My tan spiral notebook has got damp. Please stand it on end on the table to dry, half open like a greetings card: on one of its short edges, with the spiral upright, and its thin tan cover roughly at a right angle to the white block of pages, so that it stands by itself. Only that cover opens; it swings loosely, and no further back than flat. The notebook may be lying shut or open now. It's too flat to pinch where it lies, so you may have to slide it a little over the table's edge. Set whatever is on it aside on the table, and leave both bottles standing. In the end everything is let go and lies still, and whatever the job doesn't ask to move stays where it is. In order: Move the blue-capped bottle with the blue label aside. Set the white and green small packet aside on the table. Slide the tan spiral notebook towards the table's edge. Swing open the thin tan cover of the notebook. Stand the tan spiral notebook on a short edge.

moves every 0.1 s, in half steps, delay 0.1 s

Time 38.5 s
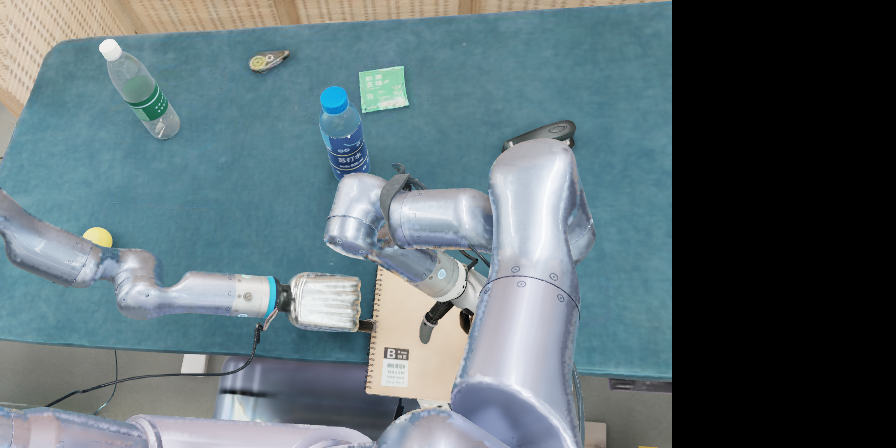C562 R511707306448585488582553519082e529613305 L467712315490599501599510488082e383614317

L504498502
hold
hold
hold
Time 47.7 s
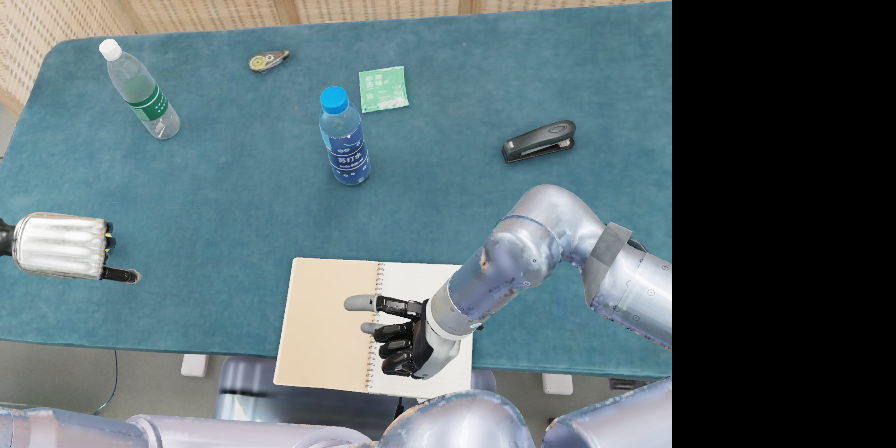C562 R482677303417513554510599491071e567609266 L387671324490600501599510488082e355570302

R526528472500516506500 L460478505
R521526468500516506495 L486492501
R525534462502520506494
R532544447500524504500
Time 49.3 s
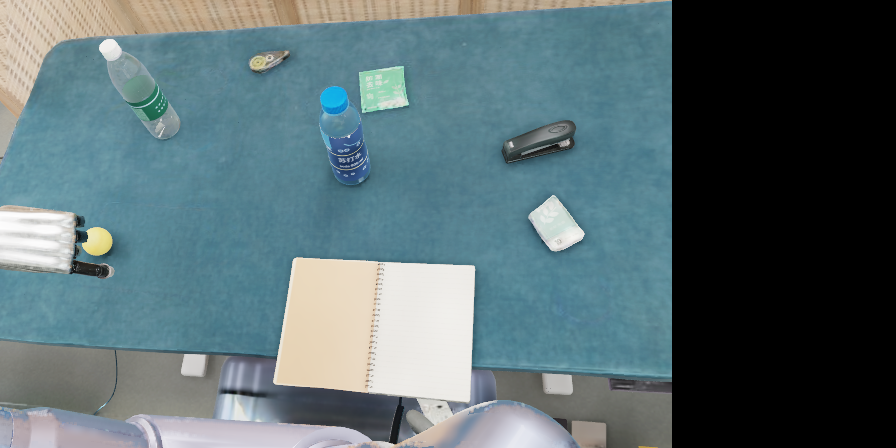C562 R496708276464503593499600496054e544617202 L381668325490600501599510488082e354570300

R500524506504514498500
R500518504504510500500
R500514504502508500500
R500512504502508500500
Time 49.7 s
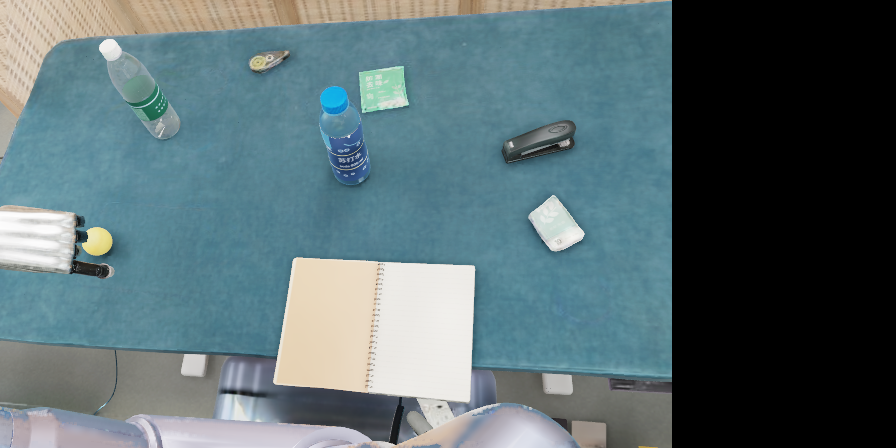C562 R496713276472502596499600498054e538620199 L381668325490599501599510488082e354570300

R500512506502508500500
R500514502502508500500
R500510504502508500500
R500506502
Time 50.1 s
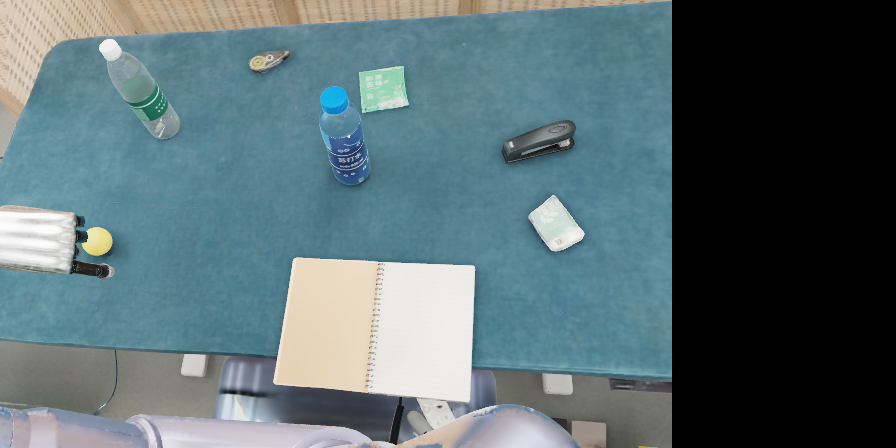C562 R496715277476501597499600499054e535622199 L381668325490599501599510488082e354570300

hold
hold
hold
R504500522500508500500
R505500536500514500500
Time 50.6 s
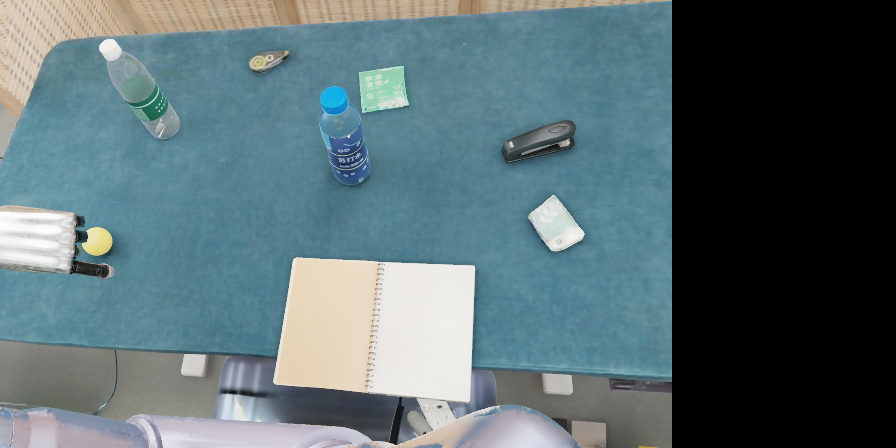C562 R496716277479501598499600499054e533623199 L381668325490599501599510488082e354570300

R503496536502512500500
R502500526
R502500524
R500498524
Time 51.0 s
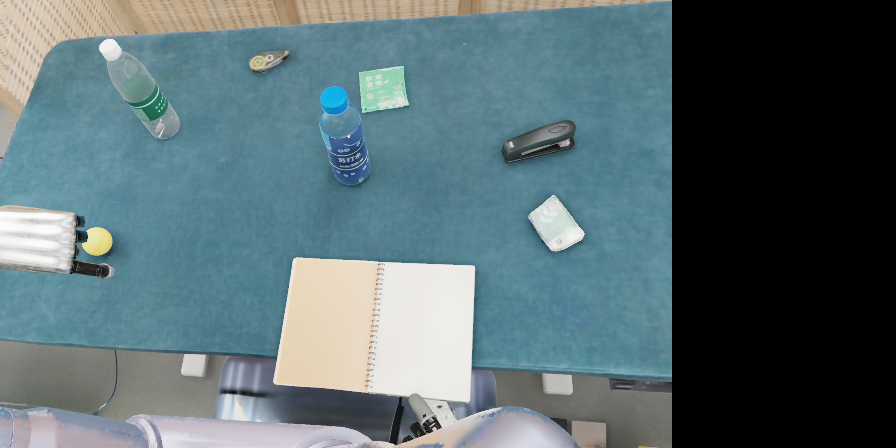C562 R496716283485500599499600499054e529626199 L381668325490600501599510488081e354570300

R500498520
R499500516
R499500516
R499498516
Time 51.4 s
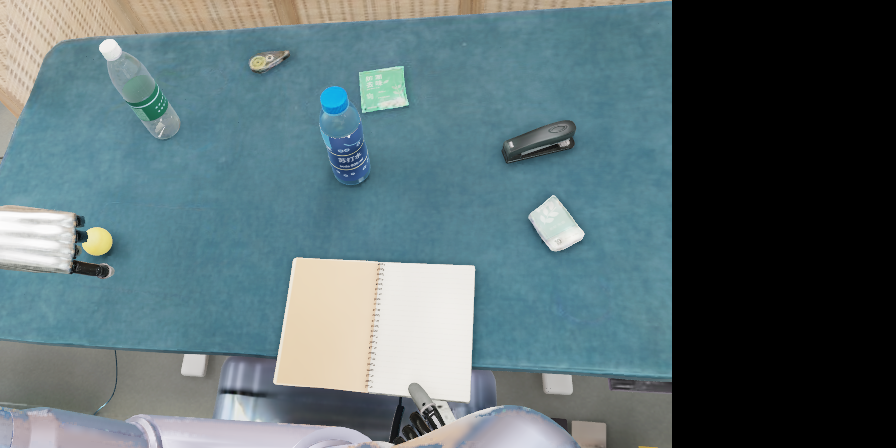C562 R496716287485500599499600500054e528629200 L381668325490600501599510488081e354570300

R499498516
R499498512
R500500506500498500460
R500500502500498500460
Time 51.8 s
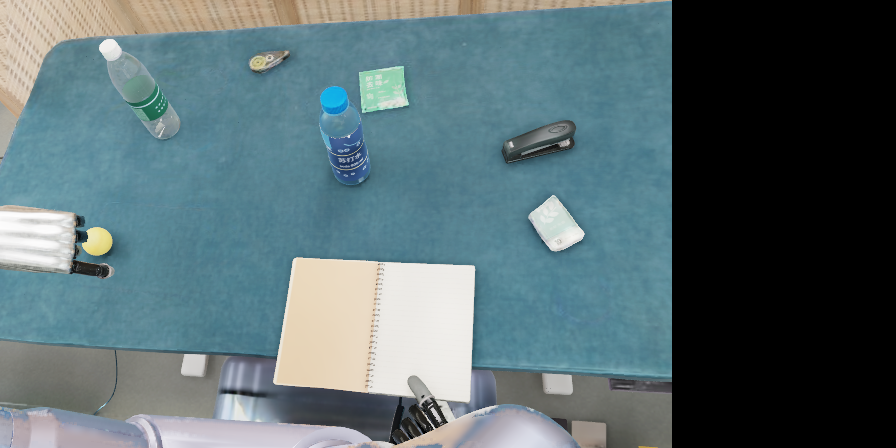C562 R496716289485500599499600500040e528630202 L381668325490600501599510488081e354570300

R500500500500500500476
R500500500500500500493
hold
hold
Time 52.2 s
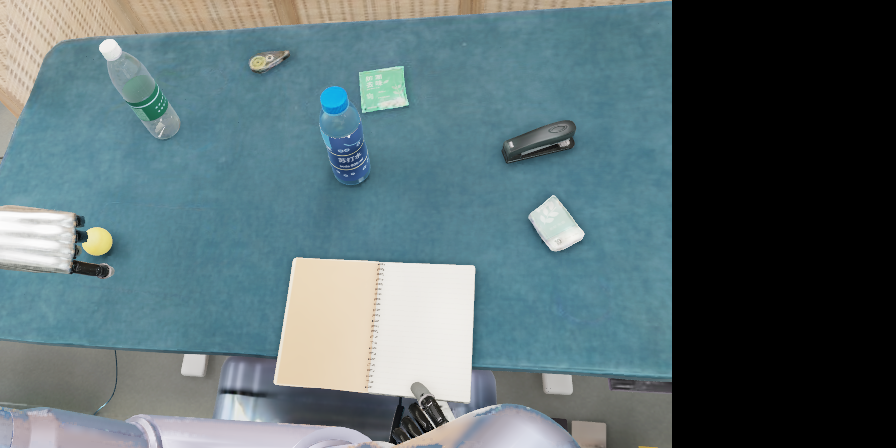C562 R496716290485500599499600500005e529630202 L381668325490600501599510488081e354570300

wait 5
R505476508496502502500
R507450515491502507500
R513426537485504513500
R516414553480506520500
R515410559478504522500
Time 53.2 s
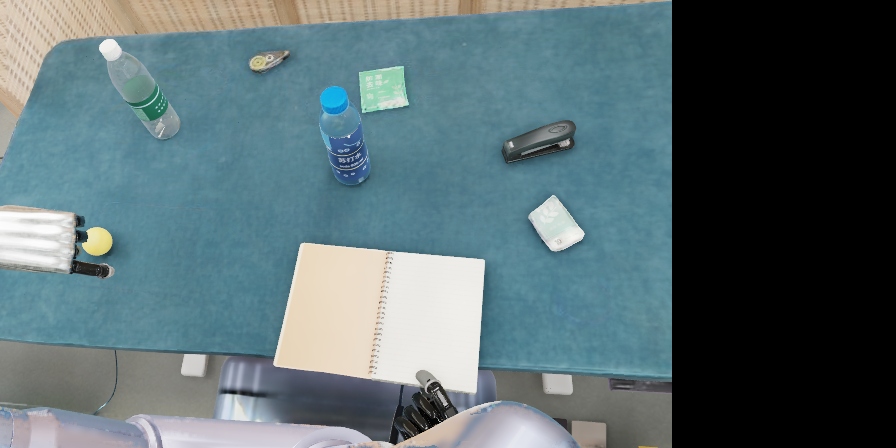C562 R499706294489510599491599489005e536630206 L381668325490600501599510488081e354570300

R511410557476502524500
R504414554474502524500
R498416552474504522500
R492422547474504522500
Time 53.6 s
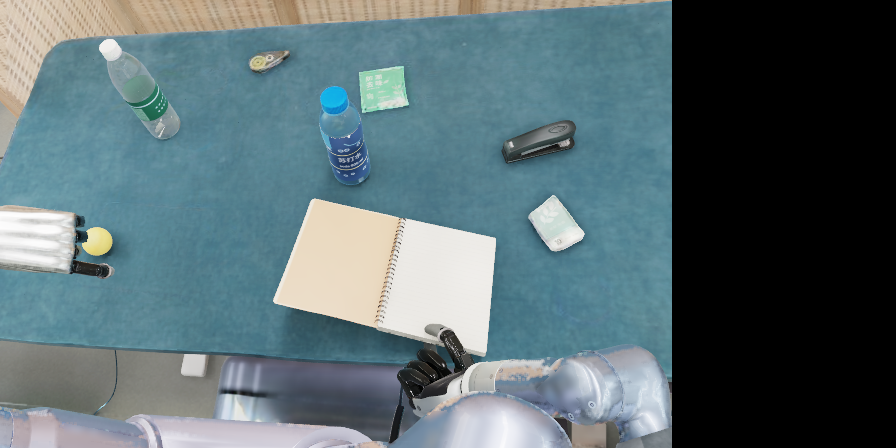C562 R502689305492528596474592471005e553630225 L381668325490600501599510488081e354570300

R488426543474504522500
R483434540472504522500
R479438536472504522500
R474442530472506522500
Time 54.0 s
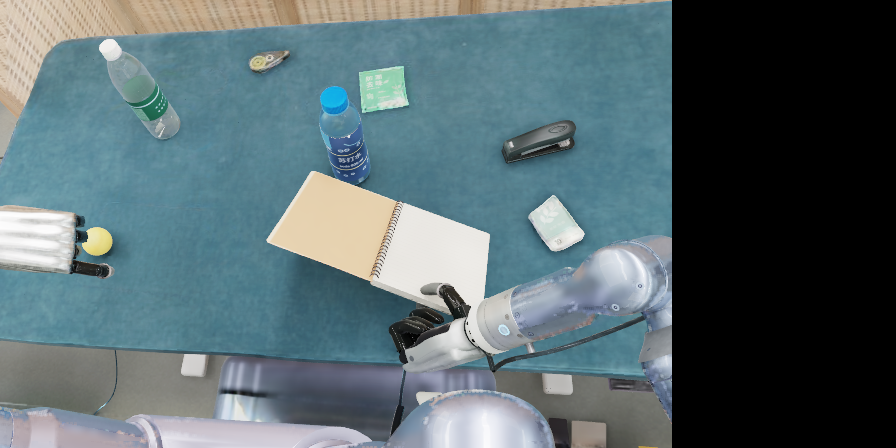C562 R501676313491547588459579454005e562625246 L381668325490600501599510488081e354570300

R470446527472506520500
R466452525472506520500
R464454523472508520500
R462458521472508520500
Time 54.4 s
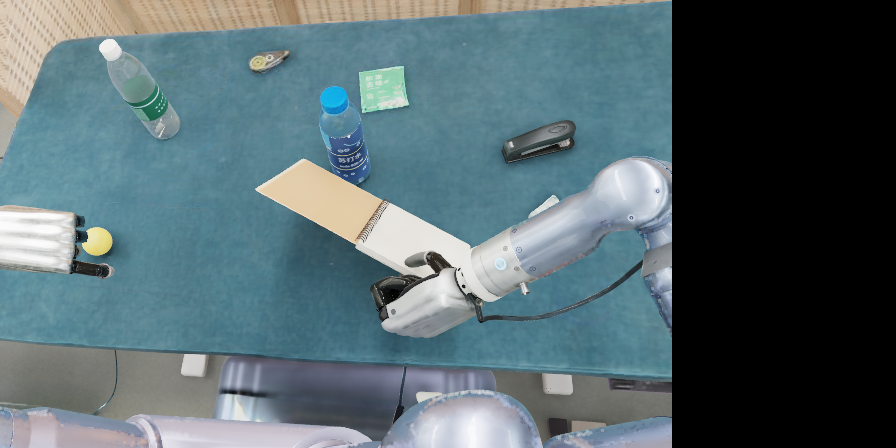C562 R496667318489564576445560442005e563622261 L381668325490600501599510488081e354570300

R461460519472508520500
R459464517470508521500
R457468516470508521500
R457470516470508521500
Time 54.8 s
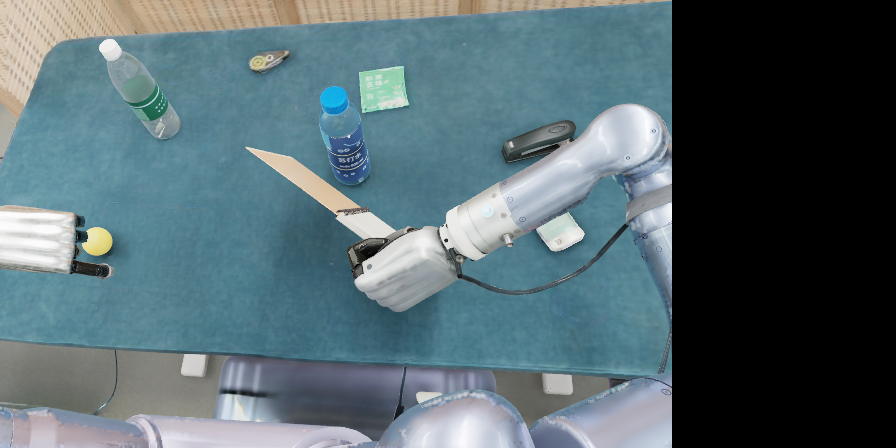C562 R489660322485578561434538435005e560620271 L381668325490600501599510488081e354570300

R457472514470508521500
R455474512470508521500
R455476512470510521500
R455476512469510519500
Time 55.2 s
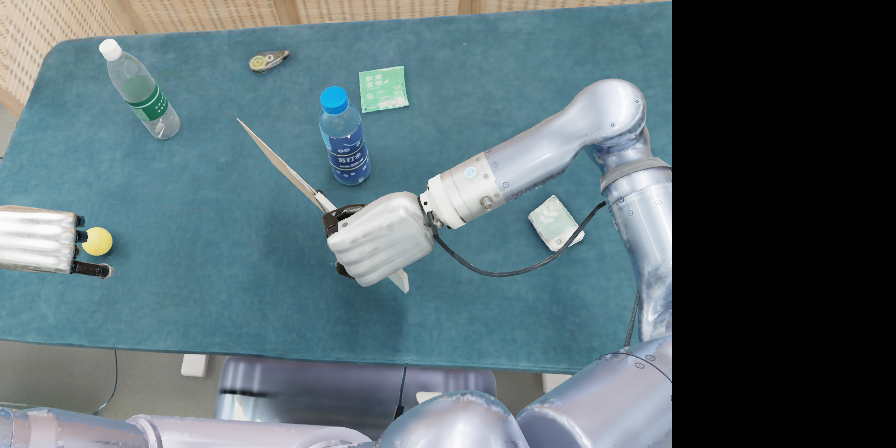C562 R481655325477587543426513434005e556621279 L381668325490600501599510488081e354570300

R455478514469510519500
R455480514470510521500
R455482514470512521500
R455482512470512521500
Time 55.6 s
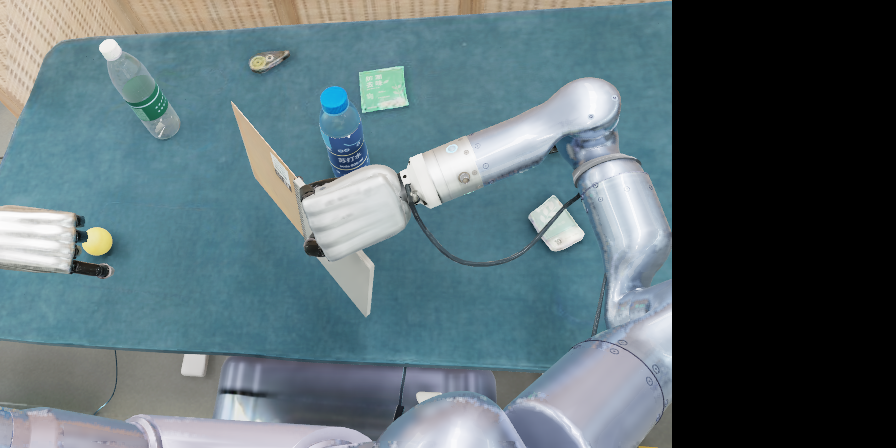C562 R474652327469592525421489440005e550624283 L381668325490600501599510488081e354570300

R453482512470512521500
R453484512470512521500
R453484514470512521500
R459486511473510518500
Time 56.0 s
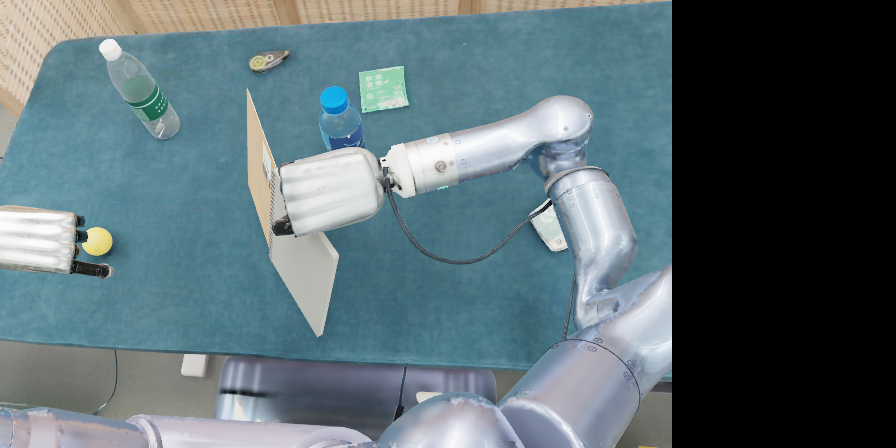C562 R465649330458590507419466453005e545628285 L381668325490600501599510488081e354570300

R465488509477508516500
R482498505491506507500
R495508506500504498500
R511528507511502483500
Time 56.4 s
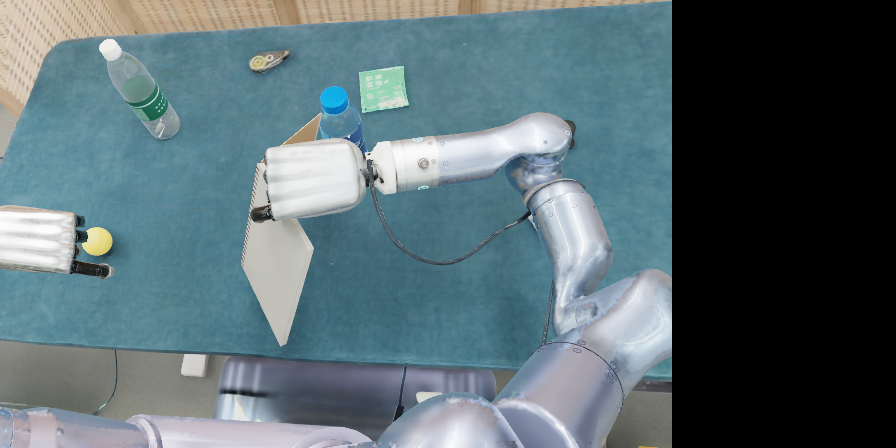C562 R460648331452588499419455461005e542631285 L381668325490600501599510488081e354570300

R519542510518502474500
R523544512520502470500
R519540512518502470500
R513526509512502481500
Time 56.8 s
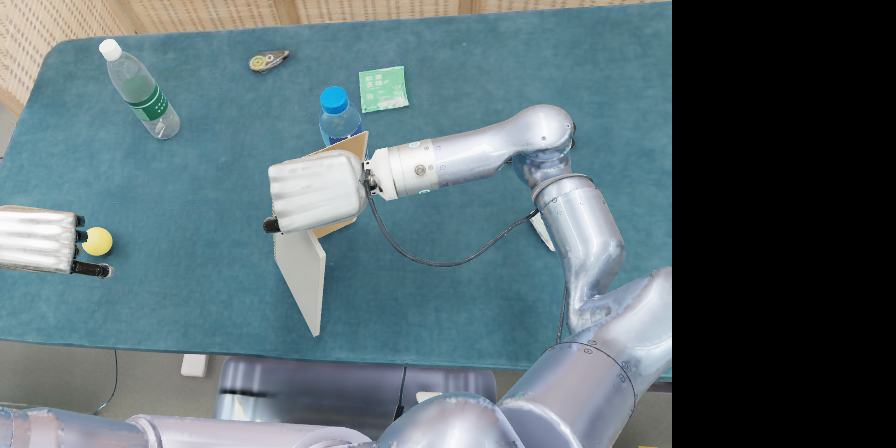C562 R463656333468594510413475457005e545629284 L381668325490600501599510488081e354570300

R511522507511502483500
R511522507513502483500
R511520507513502483500
R508514505509502487500
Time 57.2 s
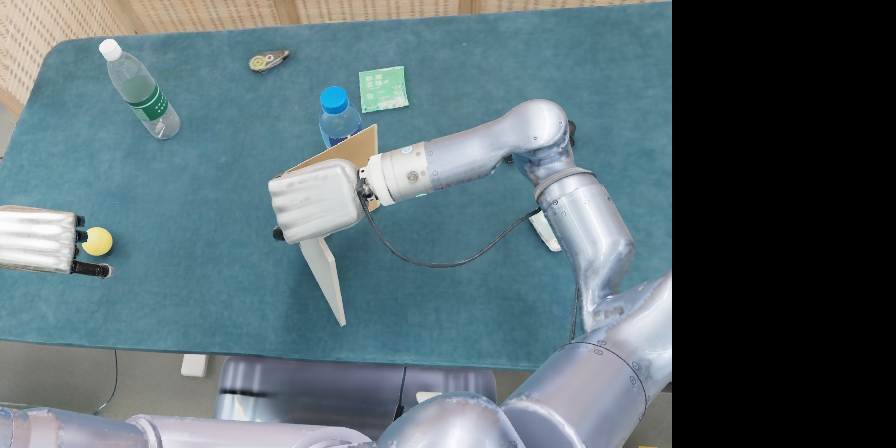C562 R465661334481596518411490456005e548627284 L381668325490600501599510488081e354570300

R506512505505502492500
R504512504504502496500
R502512504504500496500
R502512502503500494500
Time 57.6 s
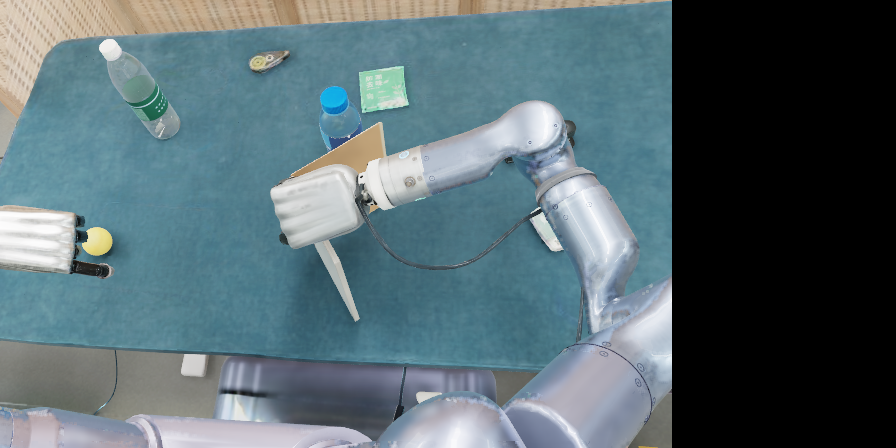C562 R467664335487597522410497457005e549627283 L381668325490600501599510488081e354570300

R500512502503500494500
R500504502
hold
hold
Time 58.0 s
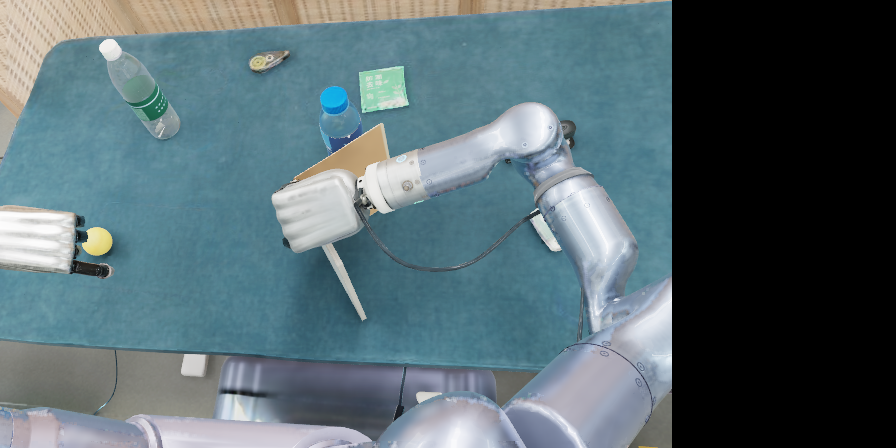C562 R467666335490597523410501456005e549627283 L381668325490600501599510488081e354570300

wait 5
R498504500
R498508500
R500510500
R502512500
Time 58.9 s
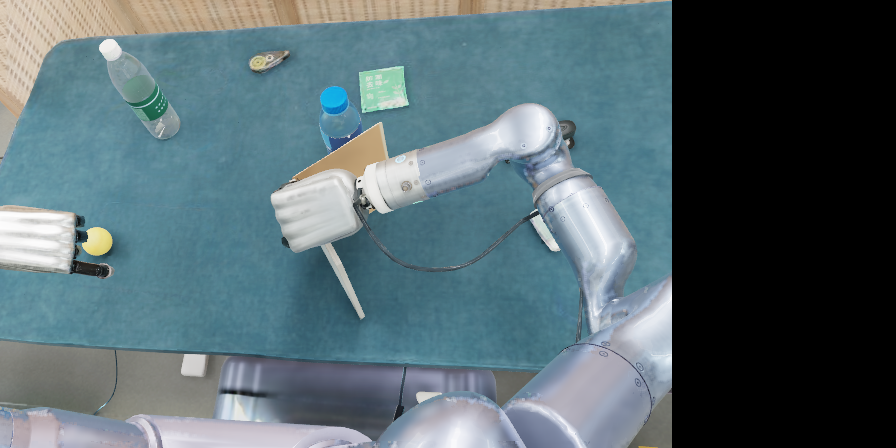C562 R467666335490597524410501457005e549627283 L381668325490600501599510488081e354570300

R502512498
R500512496
R500514498
R502514498
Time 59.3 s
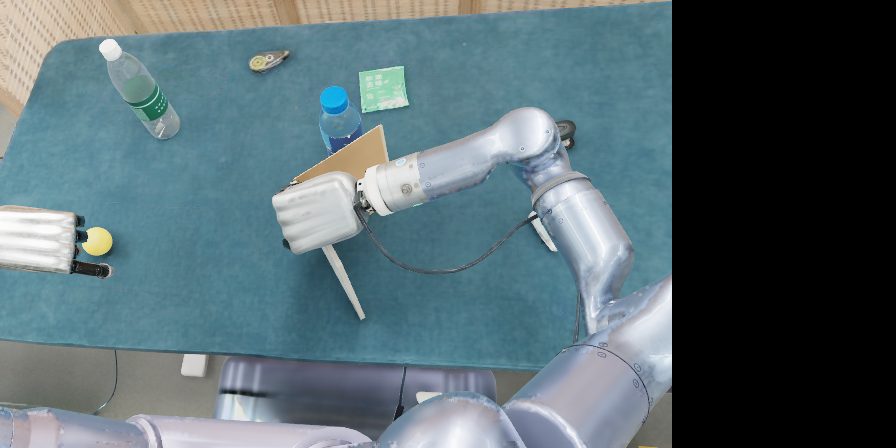C562 R467668335489597524410501456005e548627283 L381668325490600501599510488081e354570300

R500500500
R500500500500500500500
hold
hold
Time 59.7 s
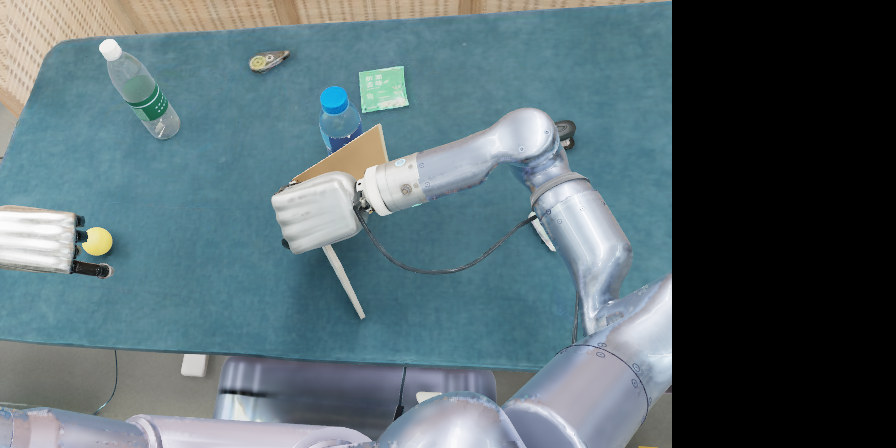C562 R466668335489596524410501456005e548628283 L381668325490600501599510488081e354570300

hold
R502502500500500500520
R502502500500500500520
R500502500500500500510
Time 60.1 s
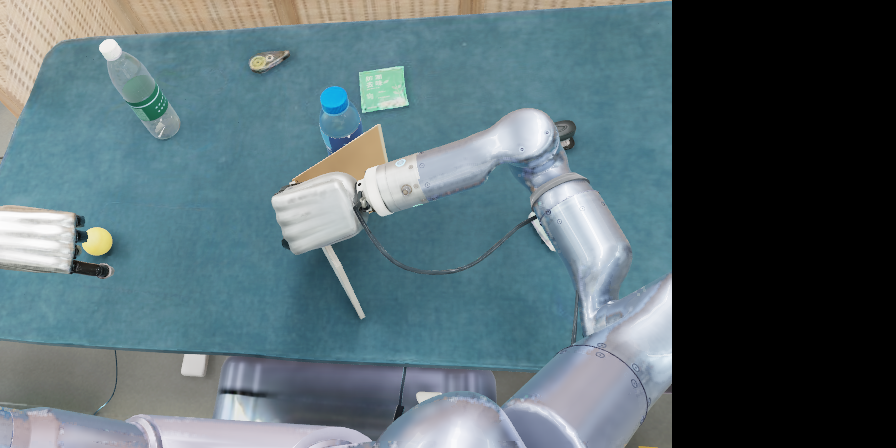C562 R467668335489596524410500456009e548628283 L381668325490600501599510488081e354570300

hold
hold
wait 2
R500498498500500500528
R500496498500500500528
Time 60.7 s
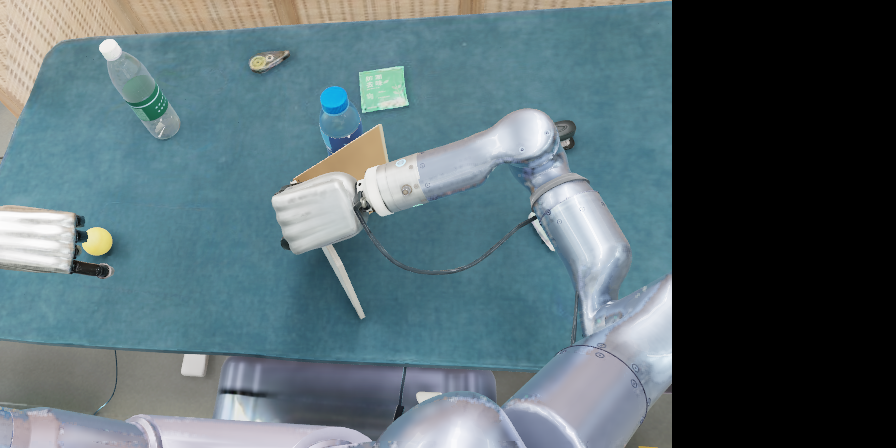C562 R466668335489596524410500456019e548628283 L381668325490600501599510488081e354570300

R500464500500500500516
R502430502500500500505
R498412504
R498412504
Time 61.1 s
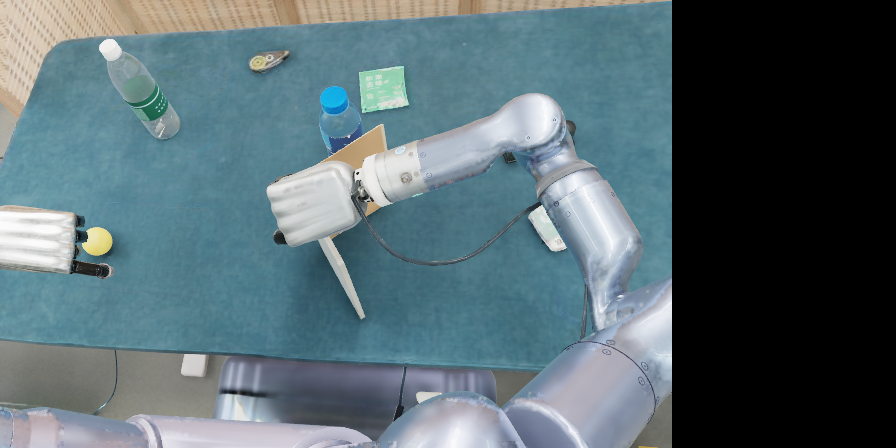C562 R467659335489597523410500456037e550625284 L381668325490600501599510488081e354570300

R498448504
R498480504
hold
hold
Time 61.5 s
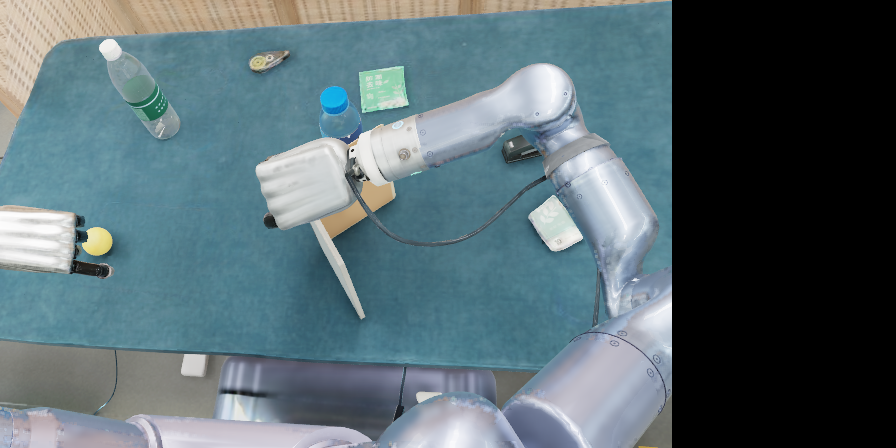C562 R467650335488596524410500456037e551621285 L381668325490600501599510488081e354570300

hold
hold
hold
hold
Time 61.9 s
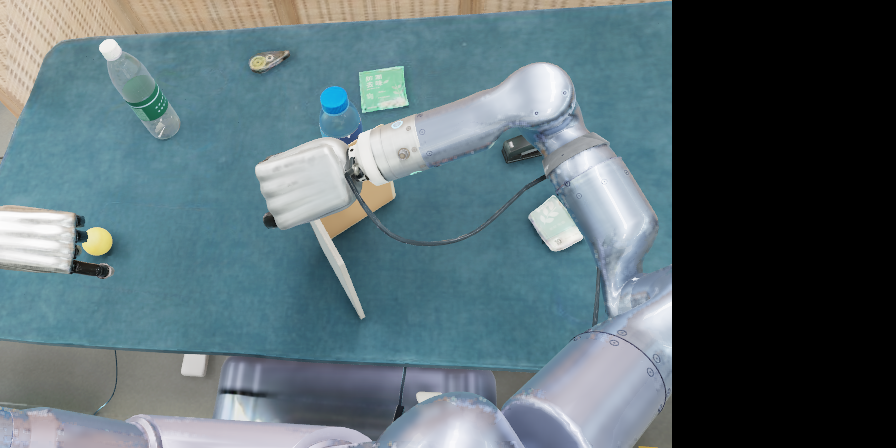C562 R467650335488596524410500456037e551621285 L381668325490600501599510488081e354570300

hold
hold
hold
hold
